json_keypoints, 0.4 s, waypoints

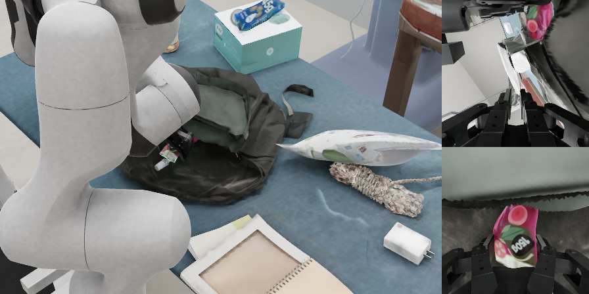R 374 62 44, 27 6 -96, 29 -96 2, 47. L 443 182 135, 44 -89 -16, 28 30 -91, 11. Camera -249 -767 999, 50 54 -68, 73 -68 0
{"right": {"points": [341.0, 54.9, 158.8, 363.8, 94.5, 42.8, 383.4, 30.1, 44.2]}, "left": {"points": [391.2, 287.8, 154.5, 447.7, 186.2, 121.0, 439.1, 176.9, 149.2]}}

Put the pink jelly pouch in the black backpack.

{"right": {"points": [353.3, 65.3, 149.5, 380.8, 88.3, 34.2, 389.3, 62.1, 34.3]}, "left": {"points": [391.2, 287.7, 154.8, 446.2, 184.4, 126.3, 440.7, 178.4, 144.5]}}
